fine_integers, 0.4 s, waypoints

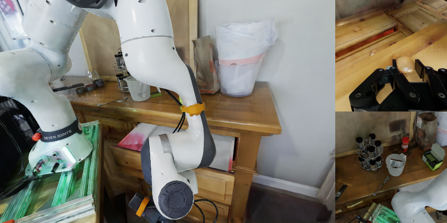R 299 -157 -181, 5 73 -68, -61 56 56, 42. Camera 220 -598 344, 26 85 -46, 94 -33 -9
29870,-15679,-18111,-8148,25004,10693,4174

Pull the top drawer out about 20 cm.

28536,-16862,-18698,-8362,25187,10743,746
